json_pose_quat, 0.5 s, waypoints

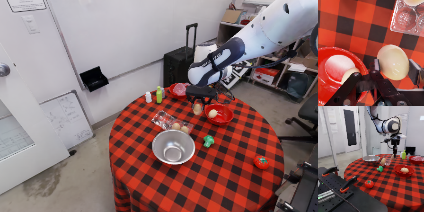R 681 -126 120, -1 -2 -100, 89 46 -2, 46. Camera 305 489 699, 58 -52 -63, -68 -73 -4
{"arm": {"position": [0.681, -0.126, 0.120], "rotation": [0.000, 0.520, 0.854, -0.009], "gripper": 0.046}}

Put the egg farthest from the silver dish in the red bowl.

{"arm": {"position": [0.596, -0.209, 0.111], "rotation": [0.001, 0.354, 0.935, 0.000], "gripper": 0.006}}
